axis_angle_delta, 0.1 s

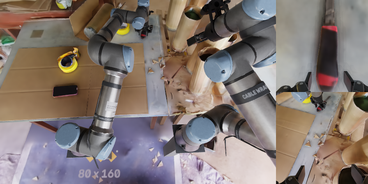R 351 -297 408, 47 17 -87, 34 -94 0, 87. L 827 -90 23, 16 -2 -99, -17 -98 0, 64. Camera -159 -20 928, 45 -1 -89, -4 -100 -1

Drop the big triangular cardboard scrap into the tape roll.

right gripper: 8.8
left position: 0.1 0.0 2.7; rotation: -0.29 -0.96 -0.02 0.4; gripper: 6.4
